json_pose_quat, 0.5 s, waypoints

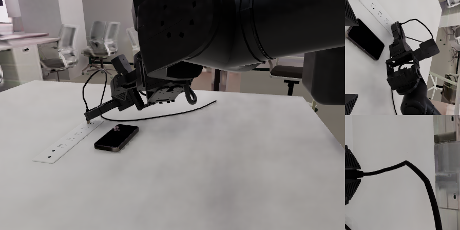R 682 11 38, 89 0 -46, -1 -100 -1, 15. L 414 223 190, 39 -75 -53, -89 -46 -1, 99. Camera 242 768 362, 19 -91 -37, -98 -21 0
{"right": {"position": [0.682, 0.011, 0.038], "rotation": [0.004, -0.854, 0.008, -0.521], "gripper": 0.015}, "left": {"position": [0.414, 0.223, 0.190], "rotation": [0.251, 0.746, -0.454, 0.418], "gripper": 0.099}}

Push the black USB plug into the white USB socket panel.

{"right": {"position": [0.681, 0.011, 0.043], "rotation": [-0.001, -0.858, 0.006, -0.513], "gripper": 0.000}, "left": {"rotation": [0.250, 0.746, -0.454, 0.417], "gripper": 0.100}}
